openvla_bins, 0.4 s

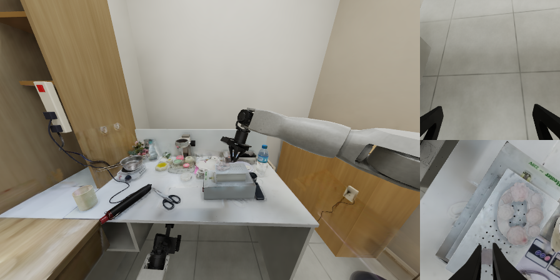R 119 96 584, -26 95 16, -55 -28 78, 11. L -232 564 683, -7 33 94, 99 13 3, 89. Base. Camera 494, -1 -94 -34

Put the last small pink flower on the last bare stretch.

114 134 132 128 86 114 0 128 128 128 128 128 128 253 128 128 128
